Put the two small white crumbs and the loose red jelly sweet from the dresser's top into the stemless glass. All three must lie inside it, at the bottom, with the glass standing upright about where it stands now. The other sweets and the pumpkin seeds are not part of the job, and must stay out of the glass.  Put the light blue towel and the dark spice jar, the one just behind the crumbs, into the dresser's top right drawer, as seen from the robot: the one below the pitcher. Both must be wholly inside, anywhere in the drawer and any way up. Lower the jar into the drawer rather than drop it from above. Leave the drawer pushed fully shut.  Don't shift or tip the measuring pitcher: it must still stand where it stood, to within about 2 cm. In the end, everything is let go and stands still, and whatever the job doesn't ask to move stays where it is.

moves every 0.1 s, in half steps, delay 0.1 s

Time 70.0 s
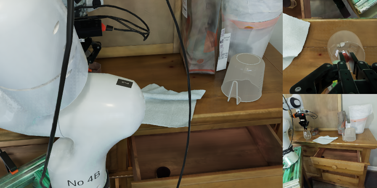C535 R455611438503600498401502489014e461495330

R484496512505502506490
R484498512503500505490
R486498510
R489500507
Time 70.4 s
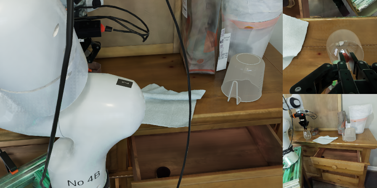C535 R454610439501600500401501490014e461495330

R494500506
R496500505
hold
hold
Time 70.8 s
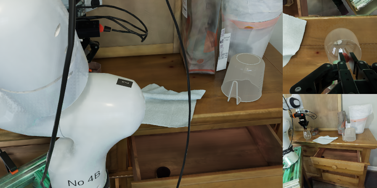C535 R453610439501600500401501490014e461495330

hold
hold
hold
hold
hold
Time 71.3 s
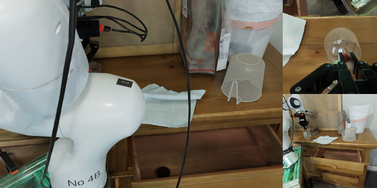C535 R452610440500600500401500490014e461495331

hold
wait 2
R503518499
R503536499
R502558501
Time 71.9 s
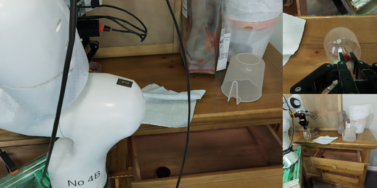C535 R452611440500600500401500490014e461494333

R503576499
R501574498
R501568498
R503546499
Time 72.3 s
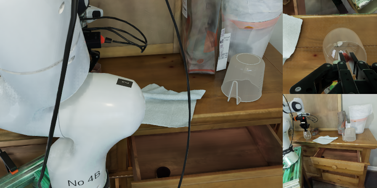C535 R452621440500600499401499489014e462493339

R503526497
R505512497
R505504497
R507502498503502497514
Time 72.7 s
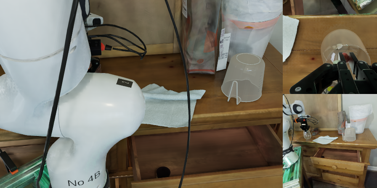C535 R452624440499600499401499489014e462492343

R508502496503502497510
R508502496503502499510
R506502494
R504472495
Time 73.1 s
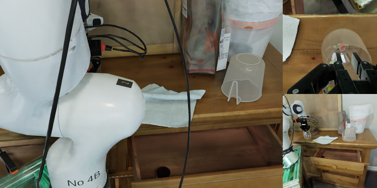C535 R452624441500600499401500489024e461492342

R503440497
R506394495
R508356494
R556364494500508500518
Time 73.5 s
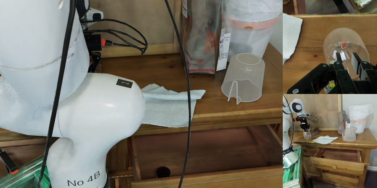C535 R453615441501600500401500490024e461494336

R603388492500514500518
R657440488497520501515
R687482485496520501506
R697510486493522502500
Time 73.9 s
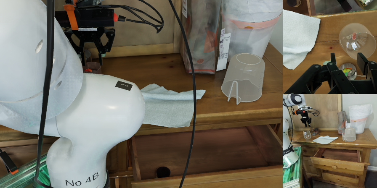C535 R470602441501600503400501501042e459496327

R698524484493520502500
R696532490495520503500
R695534498496520501500
R696540502496522501500
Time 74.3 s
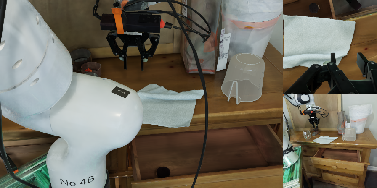C535 R499606438500600502401500515042e459495333

R699546507493522502500
R675570509493516502500
R656592509493510502500
R621618508492504500500
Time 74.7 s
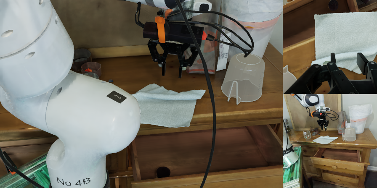C535 R523613437500600504404499527042e466492346

R596632507492498500500
R569622507492496500500
R553606506494494500500
R538570506494496500500
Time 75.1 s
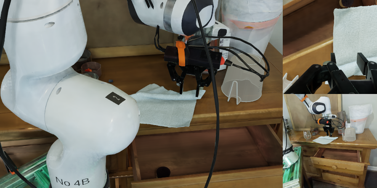C535 R533630437500600502404500529042e475492361

R527538506496496501500
R521516507
R519504506
R516500503
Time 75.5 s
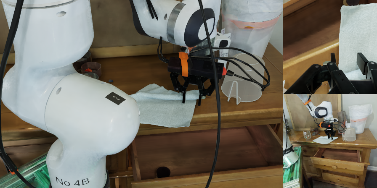C535 R535634438500600500404500528042e479493368

R514502502
R513504500
R506506500
R502504501
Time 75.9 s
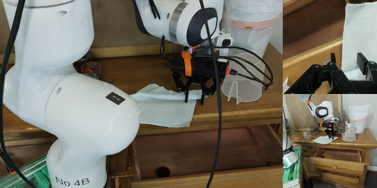C535 R537634438501600500404500527042e479493368

R497502503
R495500503
R494498500
R496498499
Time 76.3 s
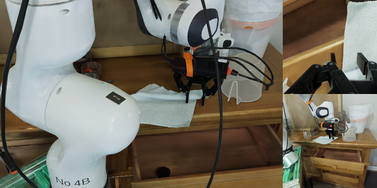C535 R537635438500600500404500527042e480493369

R497498497
R499496497
R499496497
hold
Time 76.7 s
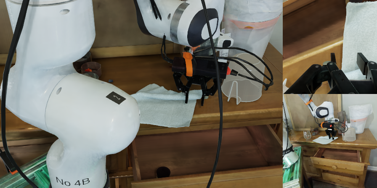C535 R537635438500600499404500527042e480493369

hold
hold
hold
hold
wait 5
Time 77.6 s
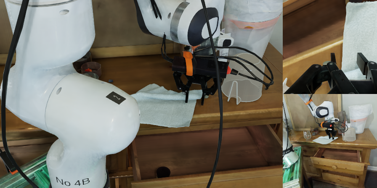C535 R537634438500600500404500527042e480493369

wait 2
R497508495
R495514490
R493532487502498501500
R494548486
R499550491
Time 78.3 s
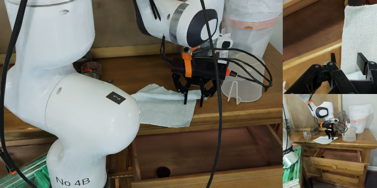C535 R535636437499600499404499527042e480493369

R505550497
R510542503
R511534505
R510530507
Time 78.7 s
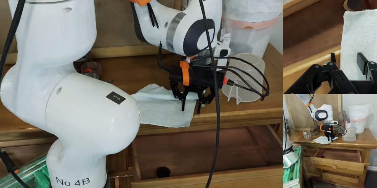C535 R534641435498600499404499527042e481494371

R510526507
R510522507
R510520507
R510518507
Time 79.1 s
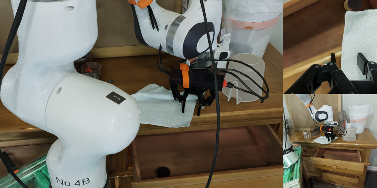C535 R535642435498600499404499527042e482494373

R510518507
R510518507
R510518507
R509518505501496498460
R506518502501498498460
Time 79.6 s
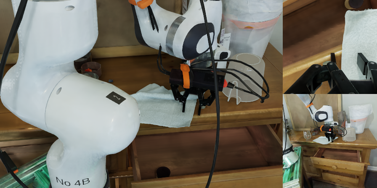C535 R535642436499600501403499526039e482494373

R506518502499498497461
R501520496498498499470
R498522493496498501479
R496522492496498501488
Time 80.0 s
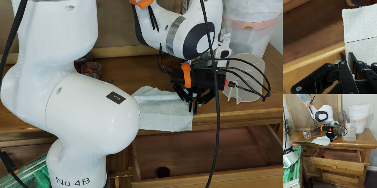C535 R536642437500600502403500526009e482494373

R496522492496498501491
R496520492496498501491
R496520492496498501491
R496520492
R499496496496508501491
R501470498495518503491
R504418501495538503491
R508366502494554505491
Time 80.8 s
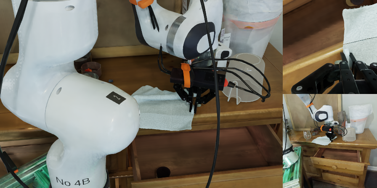C535 R536641437500600501405499530009e481494372

R510316495495566503491
R508284480496574501491
R505276451494580500491
R499278429492582500491
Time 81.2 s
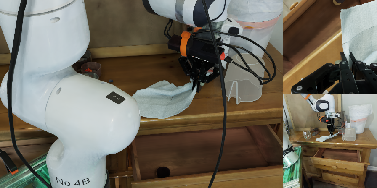C535 R538615438495600501421495562009e473492358

R496292411492580500491
R493304401490578497491
R495366396489580496491
R496424392488584498491
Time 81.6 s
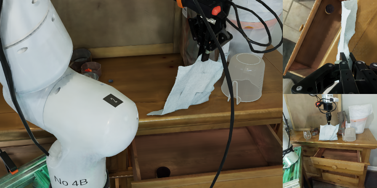C535 R537587427492600503450494586009e462492342

R498526399490578499491
R499604410491572501491
R497666436499552504491
R495696461507534504491
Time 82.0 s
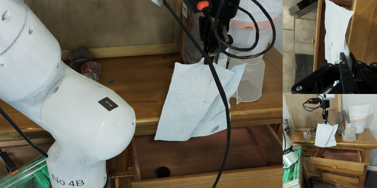C535 R537594415491600503482495598009e458494337

R495706482515520507491
R498708493519514508491
R501706498520508508491
R504706501519506508491
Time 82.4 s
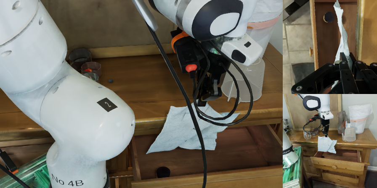C535 R535624414488598516491483598009e466492345

R508704502517504507491
R512704502513502506491
R518692503503498503491e628568741
R522686509496496499491e618590734
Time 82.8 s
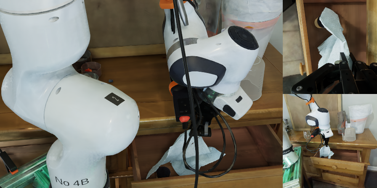C535 R533646414484595526495473596009e481493363

R524686516490494497491e614608720
R519686519484492497491
R516662517484494499491
R515636519485496500491
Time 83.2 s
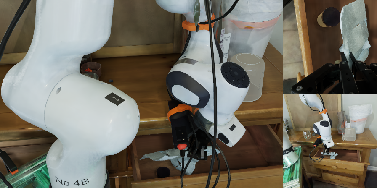C535 R533671415484596523494476597009e495505391

R518588516492498500491
R519550514
R517520512
R515504511
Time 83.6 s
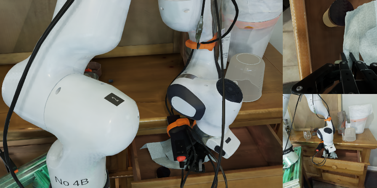C535 R534682416483597518493480598009e501515402

R511498512
R507498511
R506498508
R503500505
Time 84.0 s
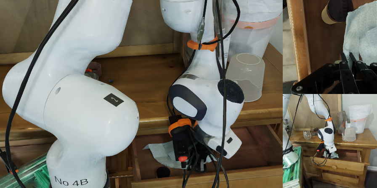C535 R535683417484597519493480598009e502516402

hold
hold
hold
hold
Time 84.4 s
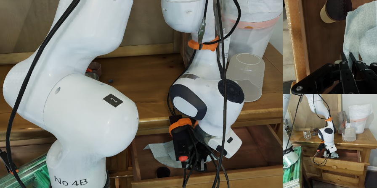C535 R536683418484597519493479598009e502516402

R500498500500498500515
R500498500500500500515
R500498500500500500515
R500498500500500500507
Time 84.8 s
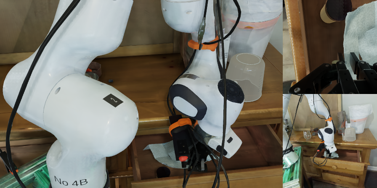C535 R536683418484597519493479598020e502516402

R502470494
R504440487
R507400477
R506366466
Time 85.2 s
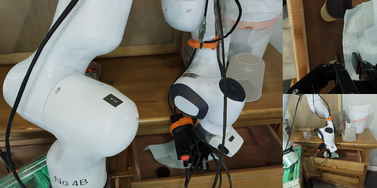C535 R537680417485597519491480598024e501514400

R501368465504490501500
R491380468508480500500
R487408469511456497500
R488430465513438493500
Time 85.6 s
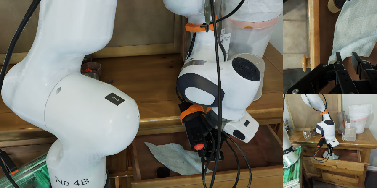C535 R544663412488598519481479596024e494503387

R495446463514420490500
R502454459514412488500
R509458457514410488500
R514460454514408488500
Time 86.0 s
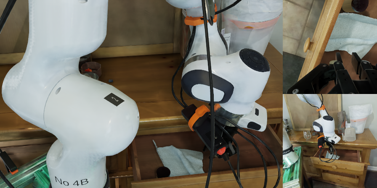C535 R547657407489598519442478579024e492498377

R514460456514410488500
R513462458514412488500
R501470471513438493500
R491480482509462499500
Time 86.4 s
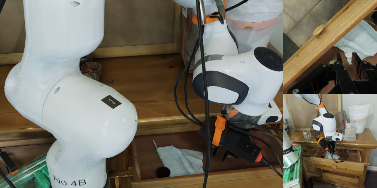C535 R552653402490598520416481551024e491497373

R484486491505480504500
R478492495503488505500
R478494495500492506500
R478494495500494506500
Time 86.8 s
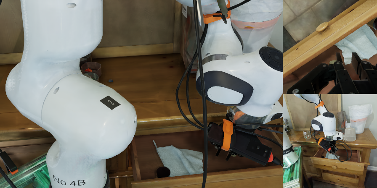C535 R552651401490597521410482541024e490496370

R483494495
R489494496
R494496500
R497498501
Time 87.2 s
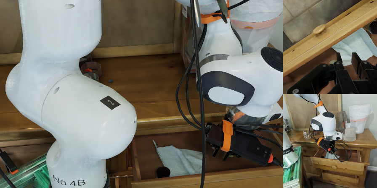C535 R550651400487597521410479538024e490496369

hold
hold
hold
hold
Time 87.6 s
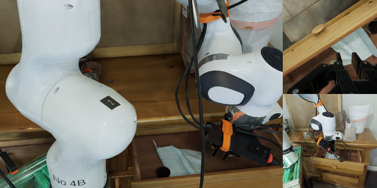C535 R550650400487597521410479538024e489495368

hold
hold
hold
hold
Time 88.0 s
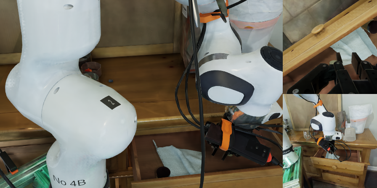C535 R550650400486597521410479539024e489495368

hold
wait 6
R512520483517496505476
R520538464536492511476
R530558442561486519479
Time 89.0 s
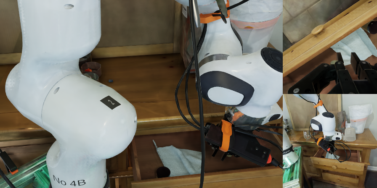C535 R549652399484596525410475537011e493497369

R547574423576482524488
R560586416587478523500e712632526
R568596416590478522500
R562614436582480519500
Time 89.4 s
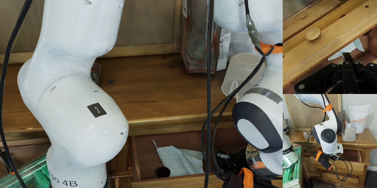C535 R552659386468576556414452516000e512509371

R552626460576480517500
R535644496555486511500
R524652522536490505500
R515640545521494498500
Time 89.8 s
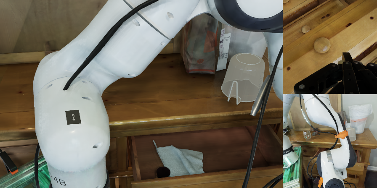C535 R555676377457556571419442497000e536532367

R512618556516496495500
R516576562514500494500
R520548558511502491500
R521524555509504490500
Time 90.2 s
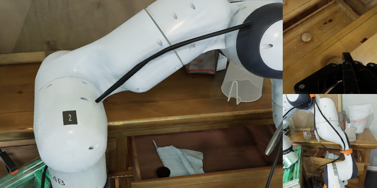C535 R553691384453552572421440492000e543547368

R520510557507504490500e500500500
R518504564507506490500e497492503
R513500571507506490500
R511498591505508491500
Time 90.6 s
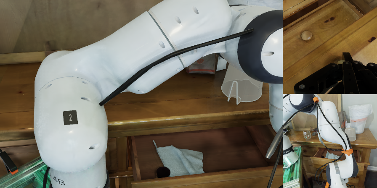C535 R554693390453551572420441490000e543549370

R506494609504506493500
R502490635506508494500
R497484656506508495500
R494480666508508496500
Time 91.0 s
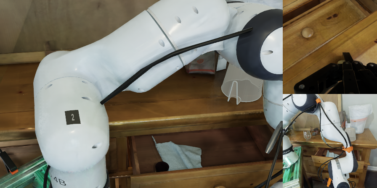C535 R553696401454553571419443490000e542549375

R494476666507508498500
R495472664507510498500
R497472658507510498500
R498472642508512496500
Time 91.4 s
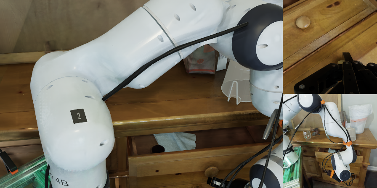C535 R551696417453553571419442489000e540549381

R501472626508510496500
R504472602507510498500
R506472581507510498500
R509472572507510498500
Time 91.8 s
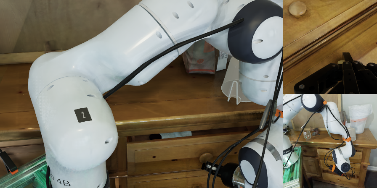C535 R549696431454553571419443490000e538548387

R510472568507510498500
R510472570507510498500
R509472572507510498500
R511472566507508498500
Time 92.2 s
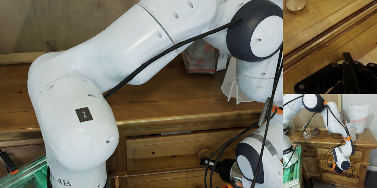C535 R549696436454553571419443490000e537548388

R511472558507508498500
R516472524507508498500
R519472493507510498500
R524468457507510498500
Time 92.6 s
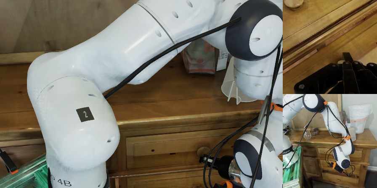C535 R549696437454554571418443490000e537548388

R528466425509510499500e514474442
R539438428508508500540e509458438
R548410446510504503540
R549398478510504503540
